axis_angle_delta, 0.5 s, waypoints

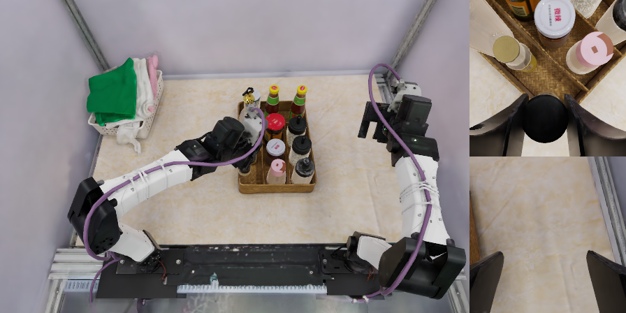R 328 -378 227, 79 -17 -59, -20 -98 0, 87. L 278 4 175, 54 -55 -64, -72 -69 -1, 39. Camera -175 13 952, 50 4 -87, 1 -100 -4

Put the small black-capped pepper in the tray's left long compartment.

right position: 0.0 0.0 0.0; gripper: 8.8
left position: 0.4 -1.7 0.9; rotation: -0.79 -0.54 -0.29 3.4; gripper: 0.0
